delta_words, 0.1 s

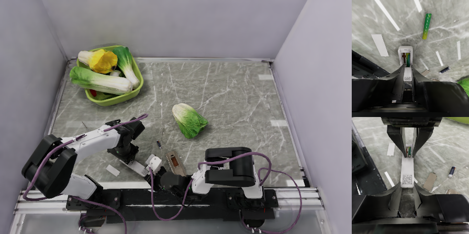R -92 950 294, -79 34 50, 54 1 84, 35. L -167 932 348, -15 98 9, 55 1 83, 21. Camera 969, 2 86 51, 100 -3 0

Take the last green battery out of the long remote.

R right 1 down 2 away 1 tipaway 0 close 12 L right 0 tipaway 0 close 2
